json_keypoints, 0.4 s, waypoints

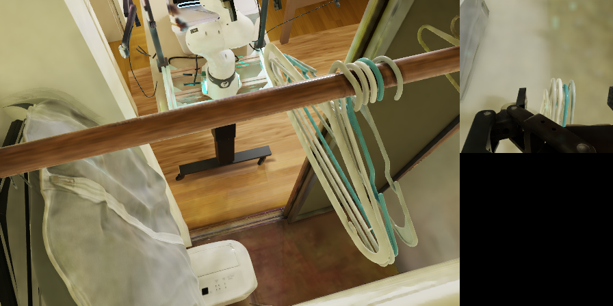R 421 -14 898, 71 5 -70, -10 99 -2, 83. Camera 917 -191 1394, -41 10 -91, 24 97 0
{"arm": {"points": [335.8, -20.8, 981.9, 426.4, -65.7, 899.2, 416.3, 37.2, 896.9]}}

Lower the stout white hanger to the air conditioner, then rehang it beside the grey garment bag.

{"arm": {"points": [337.9, -21.3, 986.6, 429.8, -64.1, 904.1, 419.4, 38.8, 903.9]}}
